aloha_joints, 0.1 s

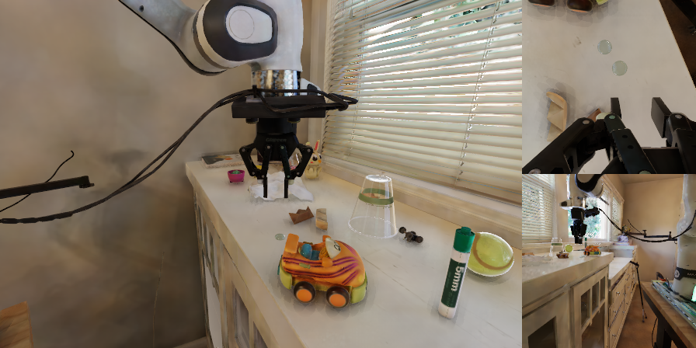R joints -15 2 1 -119 -1 122 -54, 536 -138 93, -1 -1 -100, -65 76 -1, 36. Camera 194 -461 263, 66 70 -28, 73 -69 -1
[-0.268, 0.028, 0.018, -2.081, -0.014, 2.131, -0.941, 0.41]

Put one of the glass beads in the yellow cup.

[-0.279, 0.020, 0.009, -2.113, 0.007, 2.160, -0.992, 0.41]
